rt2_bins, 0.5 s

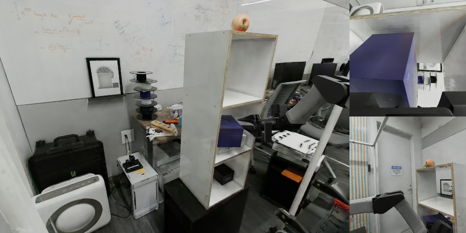R 615 -171 -122, 72 67 -19, 18 9 98, 31. Camera 88 553 239, 79 -48 -38, -51 -86 3

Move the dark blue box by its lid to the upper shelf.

0 132 136 136 125 128 129 148
